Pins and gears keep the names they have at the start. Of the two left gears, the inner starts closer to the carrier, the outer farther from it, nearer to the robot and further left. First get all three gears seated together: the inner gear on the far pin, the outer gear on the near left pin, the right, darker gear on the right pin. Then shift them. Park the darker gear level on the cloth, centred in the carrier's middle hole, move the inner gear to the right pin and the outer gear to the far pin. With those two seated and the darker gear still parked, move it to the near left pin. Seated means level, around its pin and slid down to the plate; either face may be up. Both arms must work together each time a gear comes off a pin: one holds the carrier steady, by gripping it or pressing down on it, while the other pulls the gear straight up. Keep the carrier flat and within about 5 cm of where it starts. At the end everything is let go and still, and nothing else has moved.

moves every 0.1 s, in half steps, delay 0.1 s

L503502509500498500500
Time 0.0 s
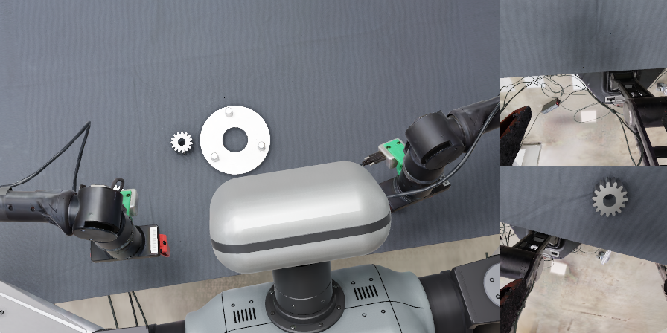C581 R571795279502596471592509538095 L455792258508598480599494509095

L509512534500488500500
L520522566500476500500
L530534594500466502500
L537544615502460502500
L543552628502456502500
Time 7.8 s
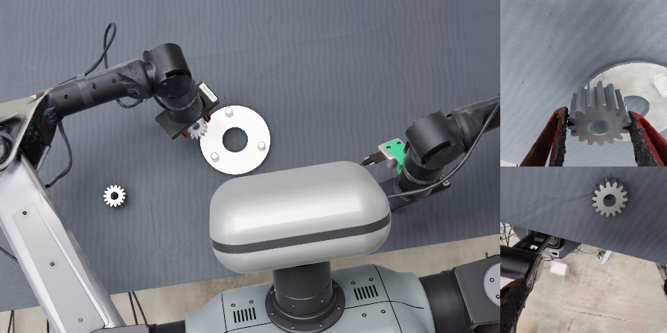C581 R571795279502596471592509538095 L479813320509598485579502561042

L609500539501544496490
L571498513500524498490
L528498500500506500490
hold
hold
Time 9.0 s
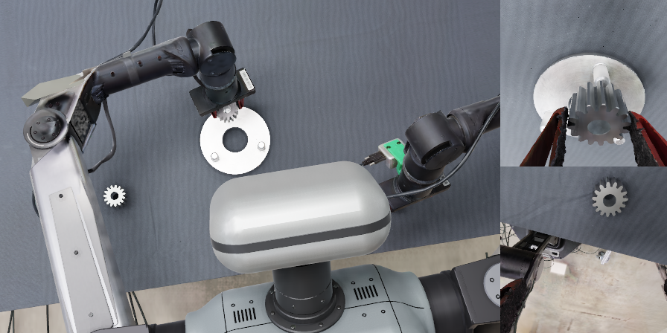C581 R571795279502596471592509538095 L493813327507598483591501541042

L497504506
L497504504
L500506502
L502506502
L504508501
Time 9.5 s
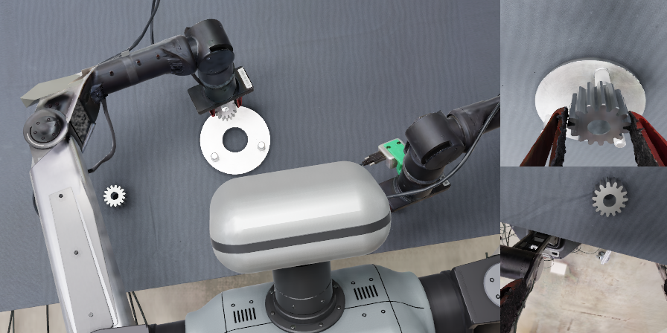C581 R571795279502596471592509538095 L492814328507598484591501541042

L504508501
L504508499
L506508501
L506508501
L508506501
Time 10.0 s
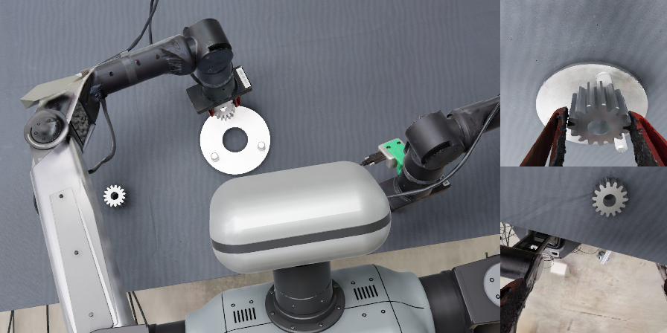C581 R571795279502596471592509538095 L491815328506598483591501542042

L510506500
L510508500
L510508500
L508506499
L508504499
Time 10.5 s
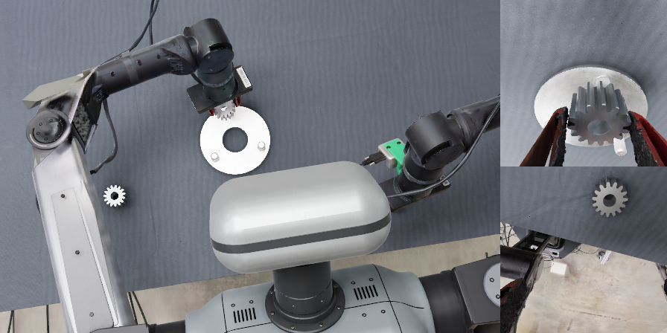C581 R571795279502596471592509538095 L491816329506598483591502542042

L508504499
L508504499
L508504499
L507502497
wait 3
L504502501
L508502503
L508504503
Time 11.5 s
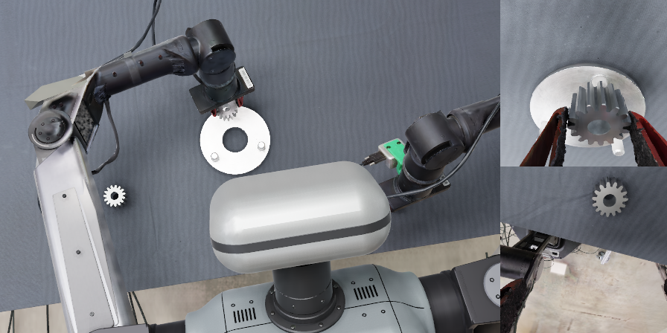C581 R571795279502596471592509538095 L493816329507598483591501542042

L504506501
L500508500
L498508500
L500508502
L500508500
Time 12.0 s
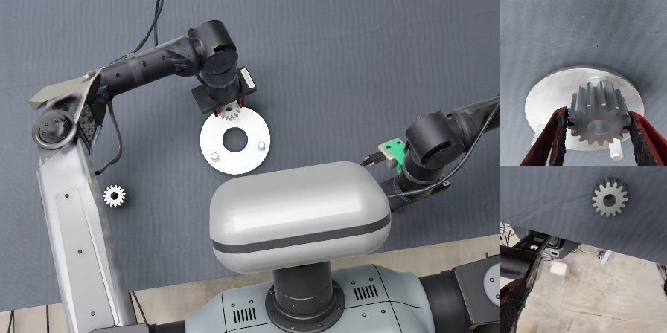C581 R571795279502596471592509538095 L493818329507598483591501542042

L500510500
L500510500
L500510500
L500510500
L500508500
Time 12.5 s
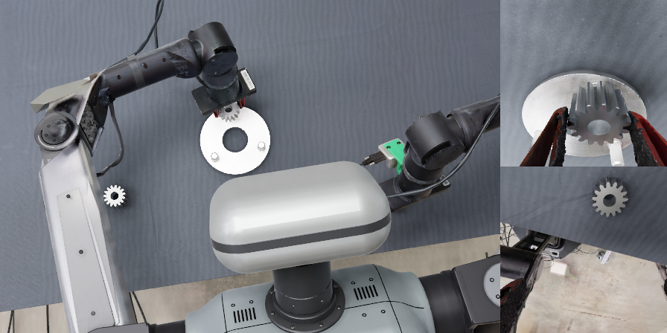C581 R571795279502596471592509538095 L493820329507598483591501542042

L500508500
L500506500
L500506500
L500506500
L500506500
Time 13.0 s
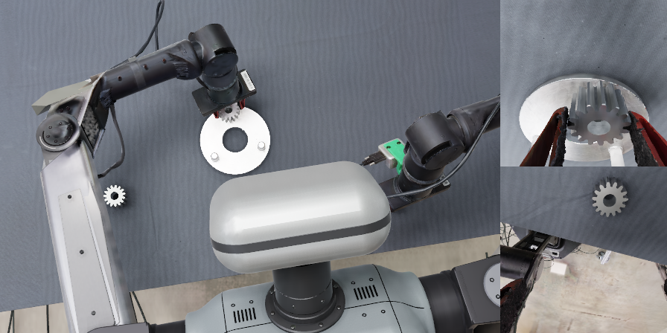C581 R571795279502596471592509538095 L493821329507598483591501542042

L500506500
L500506500
L500506500
L500506500
L500506500
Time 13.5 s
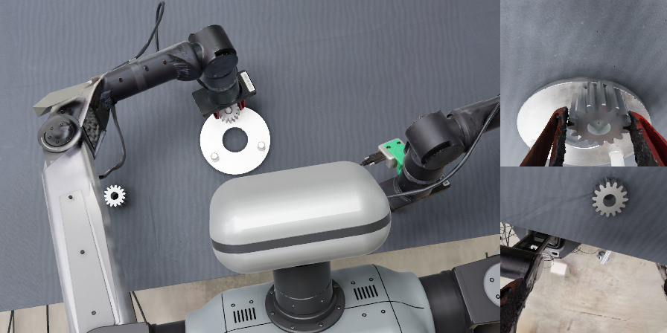C581 R571795279502596471592509538095 L493823329507598483591501542042

L500506500
L500506500
L500504500
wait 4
L500500500500500500514
L500496500500500500514
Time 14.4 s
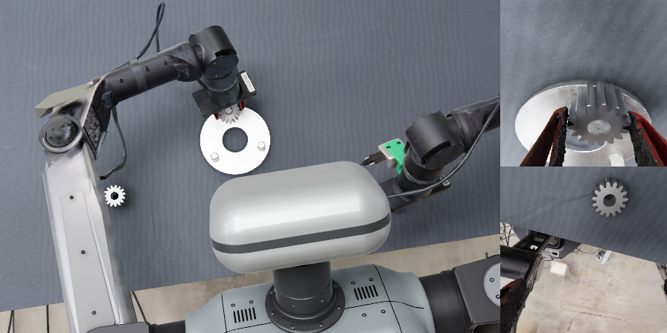C581 R571795279502596471592509538095 L493824329507598483591501542042

L500478500500500500512
L500460500
L485450492500512500500
L471452481500524500500
L456460471500526502500
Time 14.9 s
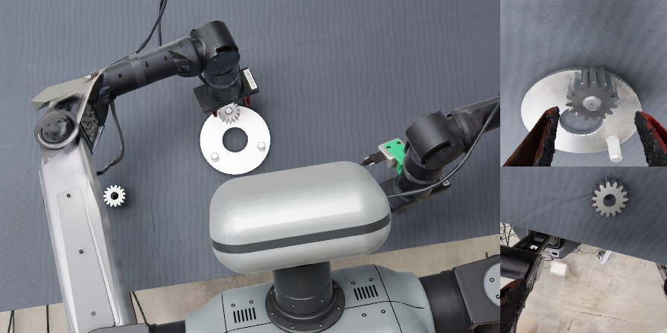C581 R571795279502596471592509538095 L494817329507598484593499536055

L450464470500524502500
L465478478498516502500
L479490491
L491498495
L495498495
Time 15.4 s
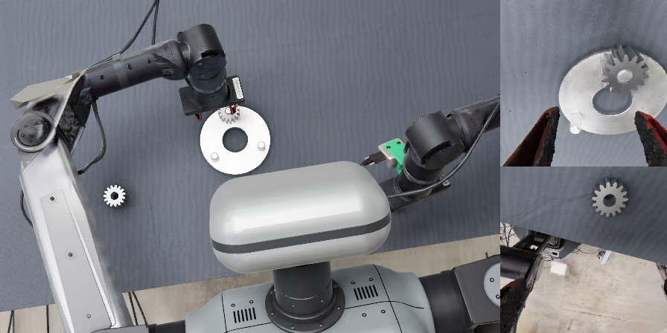C581 R571795279502596471592509538095 L487812325504598483597500523055

L495498495
L494498497
hold
hold
hold
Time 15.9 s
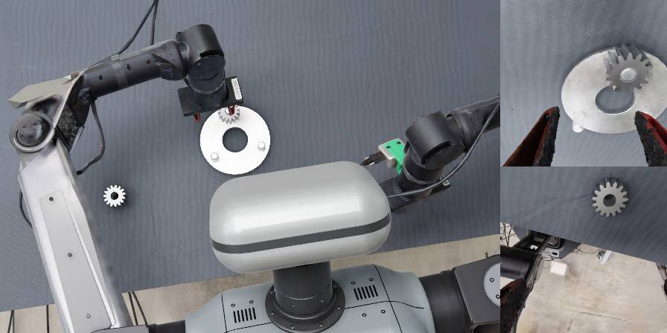C581 R571795279502596471592509538095 L487812324504598482597500523055

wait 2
L489504494
L454510481
L407522459500502500500
L364530435500502500500
L342532409500502500500
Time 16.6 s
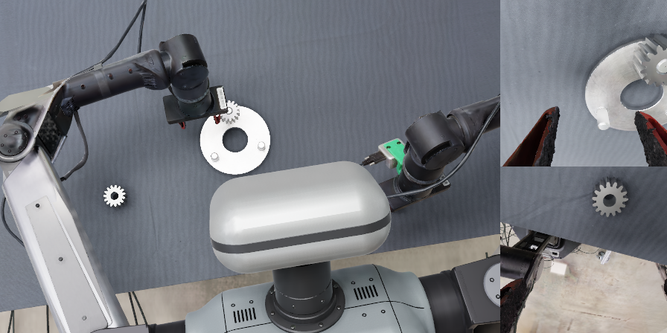C581 R571795279502596471592509538095 L477813319503598482598500519055

L339526390500500500500
L351516380500500500500
L375508382498500502500
L404502400498500502500
L441500434
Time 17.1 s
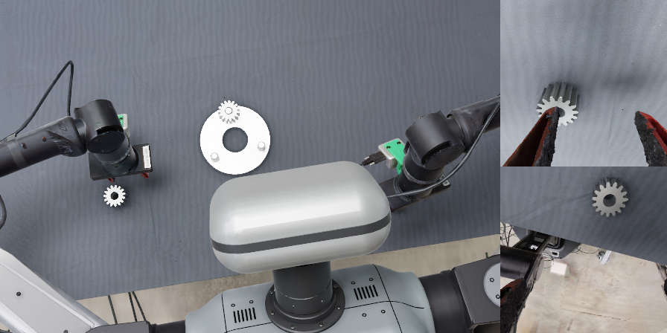C581 R571795279502596471592509538095 L444816294502598482599500514055

L474500470
L495502493
L502504500
L504504503
L506504501
L506504501
L504502501
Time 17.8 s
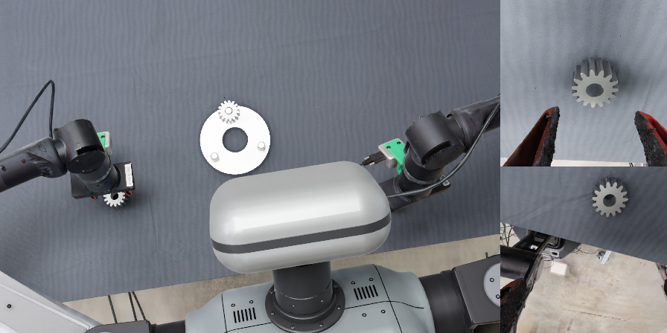C581 R571795279502596471592509538095 L439816287502598481599501515055

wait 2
L499508504502500500508
L497514504500500500508
L496518501
L495512503
L498510502
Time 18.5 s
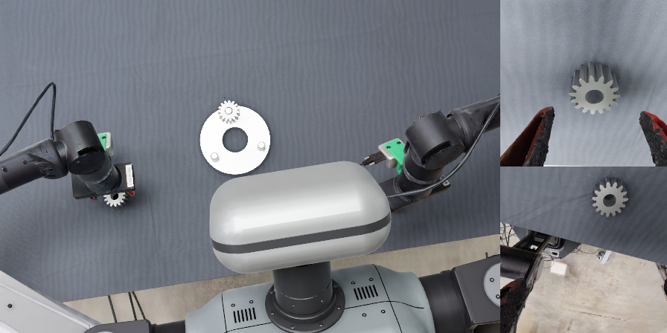C581 R571795279502596471592509538095 L439818288502598482599500515062

L499512504
L500514502
L498514502
L498510502
L498510502
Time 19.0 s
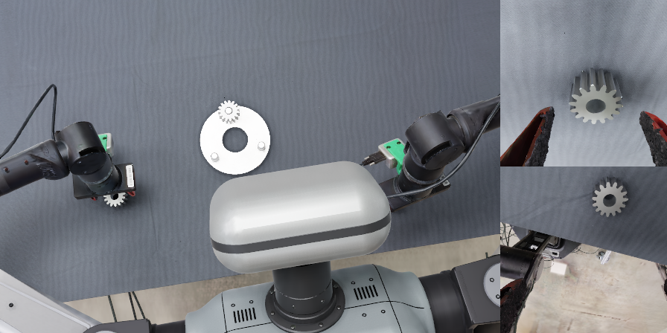C581 R571795279502596471592509538095 L439821288502598482599500515062

L500508502
L500510502
L500508502
L498508502
L500508502
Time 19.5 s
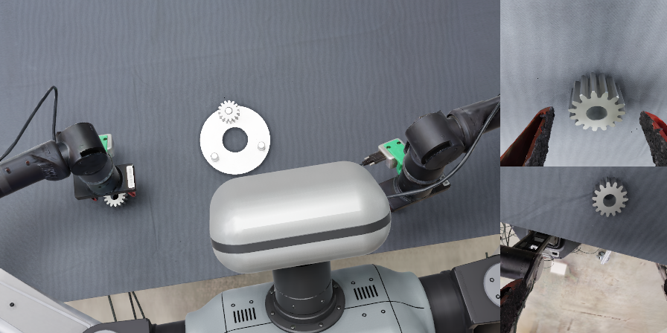C581 R571795279502596471592509538095 L439823288502598482599500515062

L500508502
L500506502
L498506502
L498506502
L500508502
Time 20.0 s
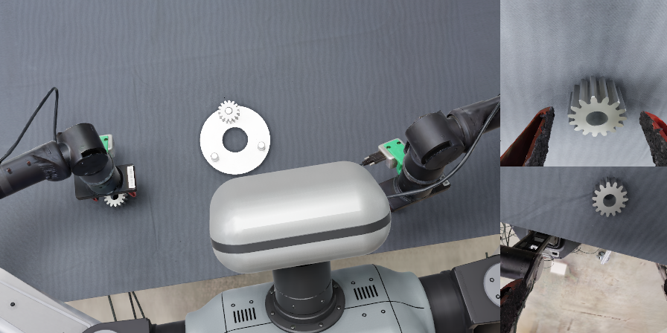C581 R571795279502596471592509538095 L439824288502598482599500515062

L500508502
L500506502
L498506502
L498506502
L500506502
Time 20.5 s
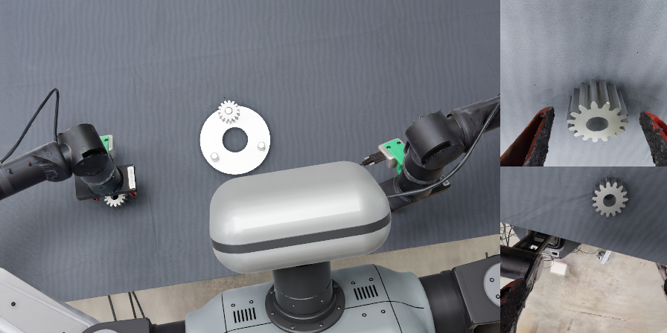C581 R571795279502596471592509538095 L439825288503598482599500515062

hold
hold
hold
hold
hold
hold
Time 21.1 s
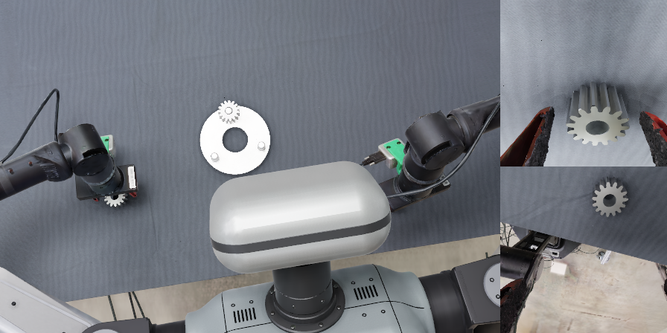C581 R571795279502596471592509538095 L439826288502598481599500515062

hold
L500500500500500500460
L500500500500500500460
L500500500500500500460
L500500500500500500460
L500500500500500500460
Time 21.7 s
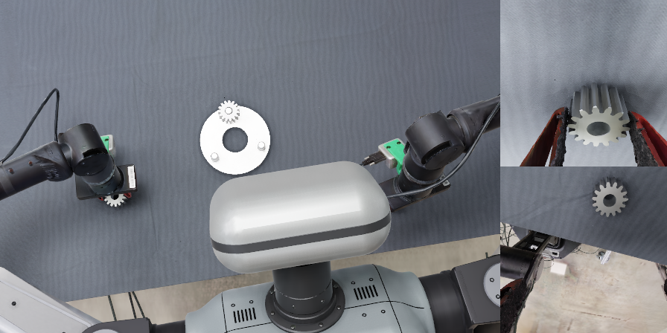C581 R571795279502596471592509538095 L438826288502598481599501515042

L500500500500500500460
L500472500
L500444500
L530422515
L554418529
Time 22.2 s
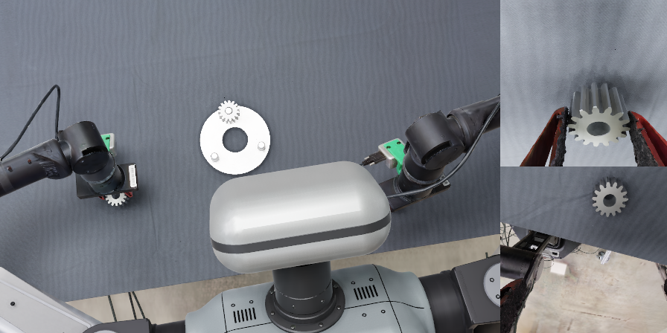C581 R571795279502596471592509538095 L440821288503598481599500515042

L547448523
L526476512504506499490
L502494498
L497496495
L497496495
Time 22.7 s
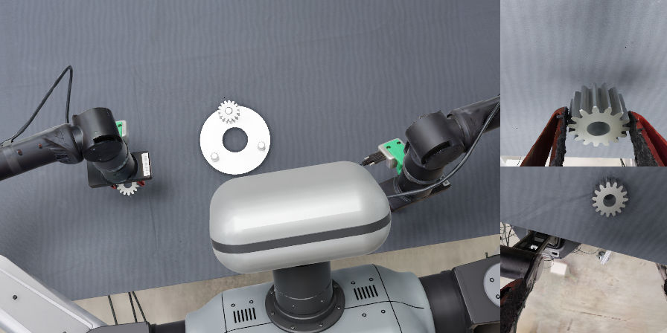C581 R571795279502596471592509538095 L447813292503598482599500514042

L496496497
L496496499
L498496500
hold
hold
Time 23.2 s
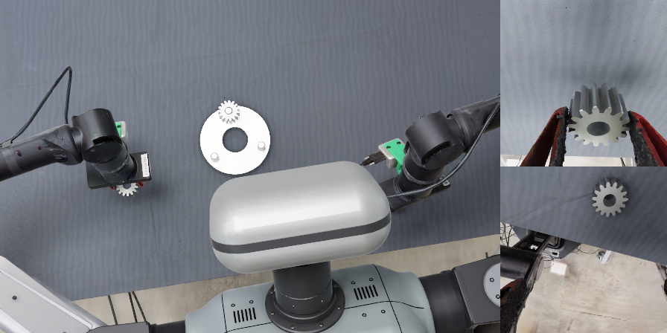C581 R571795279502596471592509538095 L447812291503598482599500515042

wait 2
L515502510
L553506535
L606510561
L658510575501506496490
L680504566499508496490
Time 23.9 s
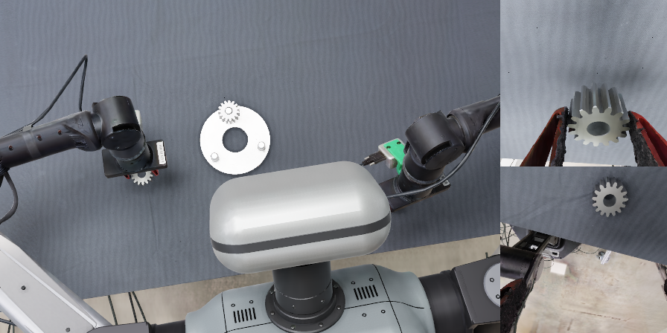C581 R571795279502596471592509538095 L457814299502598483598501517042

L671498547498506498490
L624496525500506498490
L564498508500506498490
L520500501
hold
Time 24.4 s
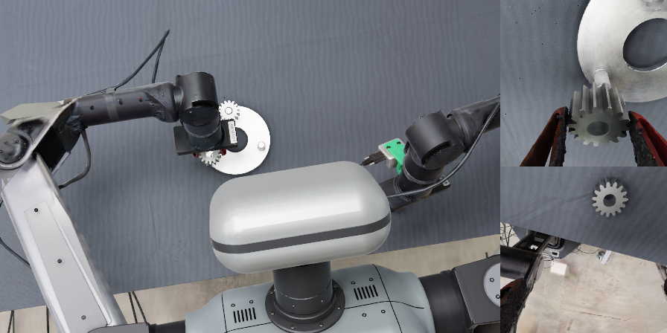C581 R571795279502596471592509538095 L484813306503598483599500513042

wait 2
L502504502
L502506500
L502506498
L504506499
L504506499
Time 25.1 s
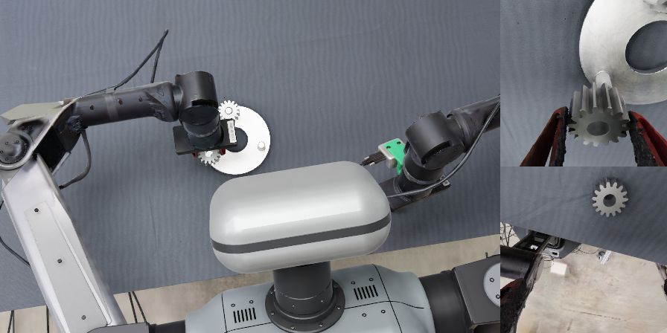C581 R571795279502596471592509538095 L484814307503598482599500514042

L504506499
L506506499
L506506499
L508506499
L506506499
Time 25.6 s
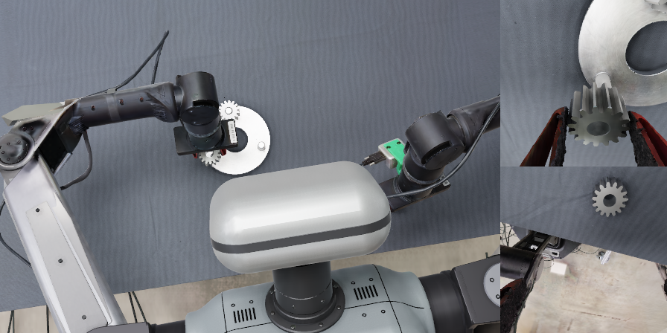C581 R571795279502596471592509538095 L484815307503598482599500515042

L506506499
L506506499
L506506501
L506504501
L504502499
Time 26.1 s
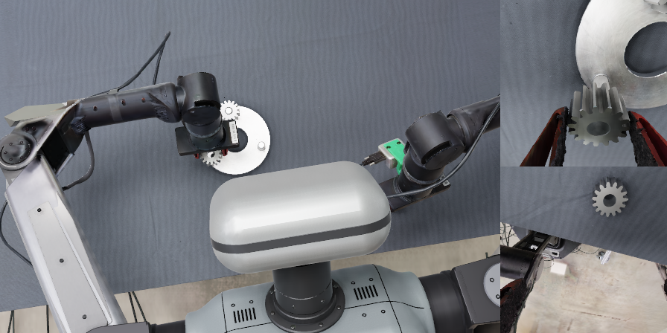C581 R571795279502596471592509538095 L485816307503598482599500515042

L504502499
L504502499
L504500499
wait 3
L506502501
L508504501
L506506501
L502506500
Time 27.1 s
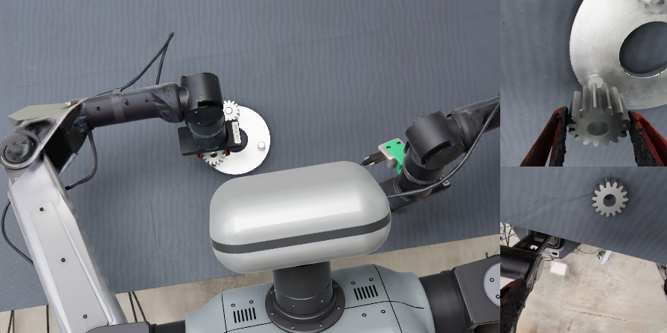C581 R571795279502596471592509538095 L486816307503598482599500515042

L500508500
L500508500
L500508500
L500508500
L500510500
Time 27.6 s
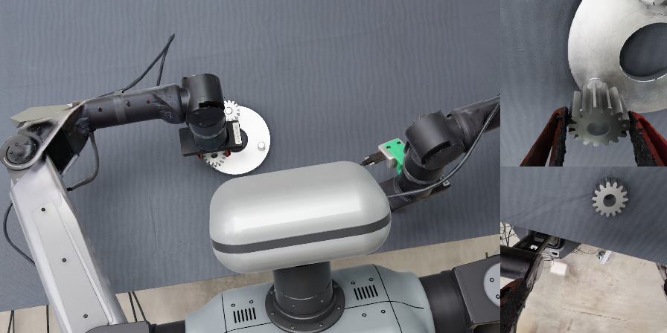C581 R571795279502596471592509538095 L486818307502598482599500515042

L500512500
L500512500
L500510500
L500510498
L500510500
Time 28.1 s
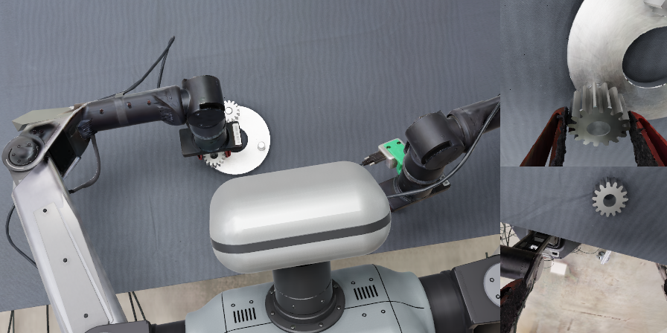C581 R571795279502596471592509538095 L486820307502598482599500515042

L500508500
L502506500
L502506500
L500506500
L500506500
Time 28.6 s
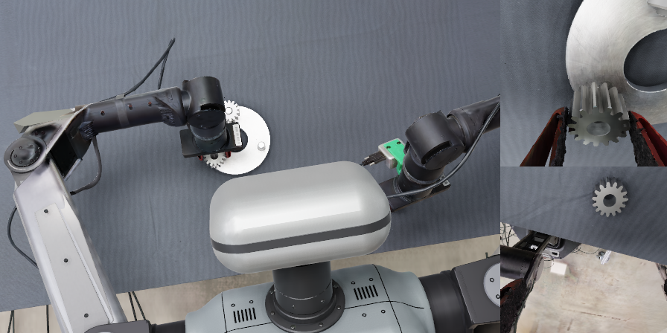C581 R571795279502596471592509538095 L486822307502598482599500515042

L500506500
L500508500
L500508500
L502506500
L502506500
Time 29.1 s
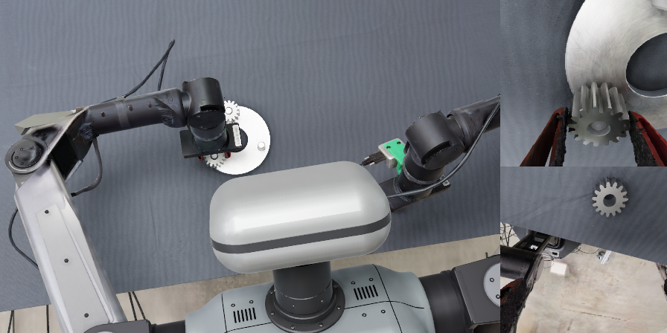C581 R571795279502596471592509538095 L486823307502598482599500515042

L502506500
L500506498
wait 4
L500498502500500500514
L500496502500500500514
L500478500500500500513
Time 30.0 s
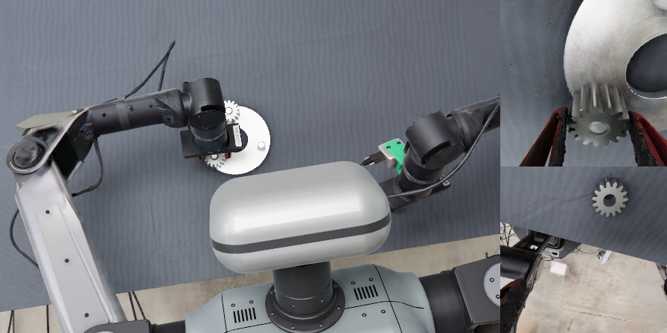C581 R571795279502596471592509538095 L486824307502598482599500515048

L500462500
L507446491505488491500
L515442482511474483500
L515444470511470479500
L513448470513470480500
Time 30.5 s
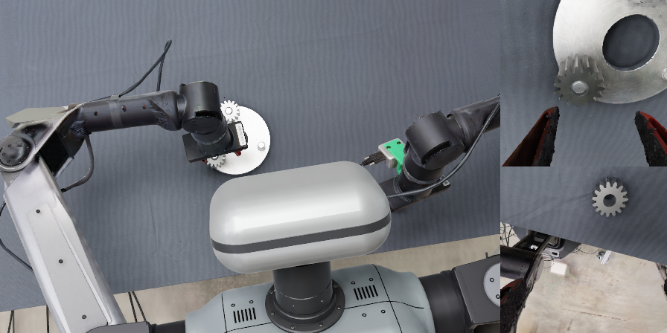C581 R571795279502596471592509538095 L490814305512598487596492526055

L505468481508484489500
L495488491
L494498499
L494500499
L494500499
hold
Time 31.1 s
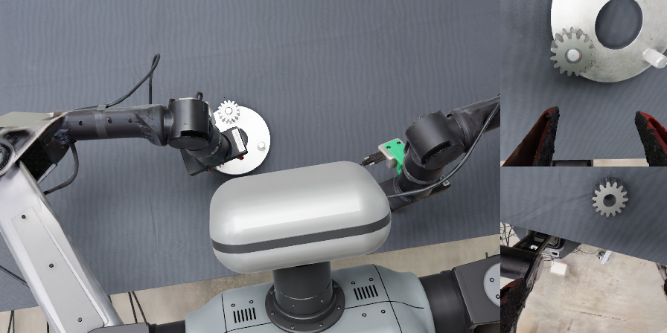C581 R571795279502596471592509538095 L492809301520598493592484535055

hold
hold
L500502500502498498500
L502512502505490495500
L504524503509482491500
L504534499512472486500
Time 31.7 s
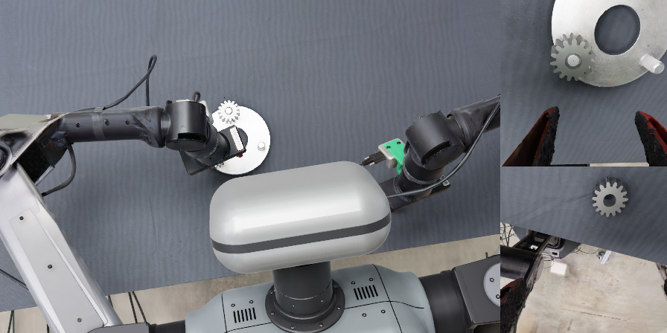C581 R571795279502596471592509538095 L492809302521598496591482537055

L507536493515466482500
L504534490516464478500
L506528485514464474500
L505520481514464472500
L503512478512466472500
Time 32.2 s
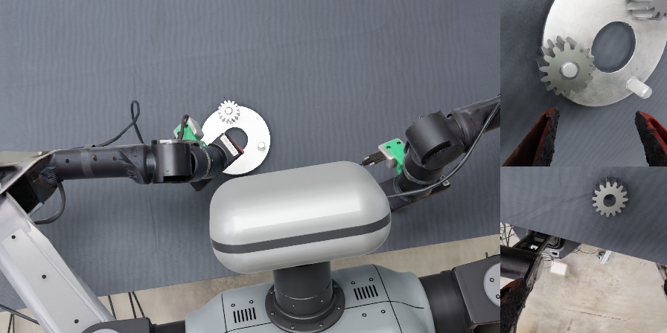C581 R571795279502596471592509538095 L494816303536591521570459559055

L504504476510470473500
L501498478508476477500
L503496478505484481500
L500498484502490486500
L500500490499496494500
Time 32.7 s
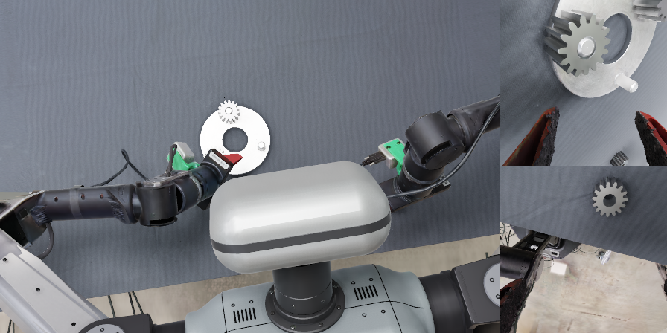C581 R571795279502596471592509538095 L495816300547580537547442567055

L499500496
hold
hold
L502500498
hold
hold
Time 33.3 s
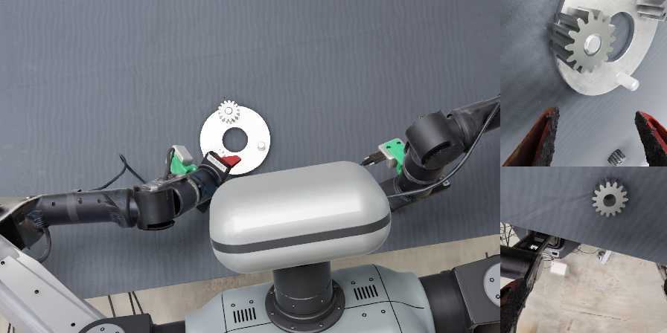C581 R571795279502596471592509538095 L495816299548579538544441568055

hold
R496524512500508498500
R493582531503528492500
R502634539504542484500
R513624520500536484500
R510564500498516490500
R505518495
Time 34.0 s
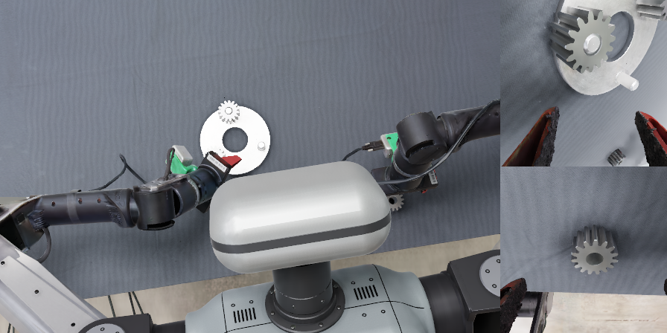C581 R571815285503597474599501516095 L495816299548579538544441568055

hold
hold
hold
R498508502500500500468
R496514501500500500468
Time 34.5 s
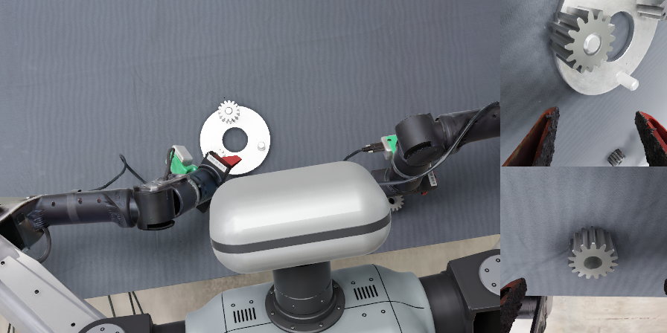C581 R572816285504596474599500516095 L495816299548579538544441568055

R496516501500500500480
R496516499
R498514500
R498512500
R498512500
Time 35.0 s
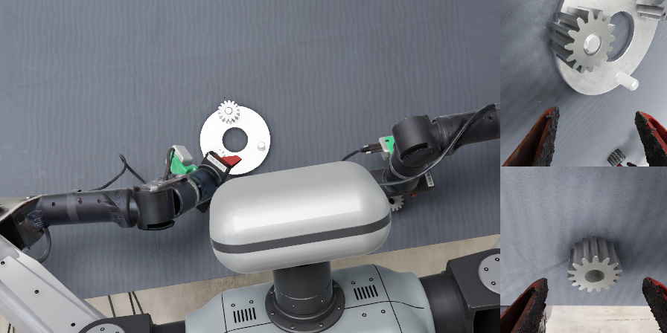C581 R571819286504597474599500515064 L495816299548579538544441568055

R496508499
R496508499
R498508500
R498508500
R496508499
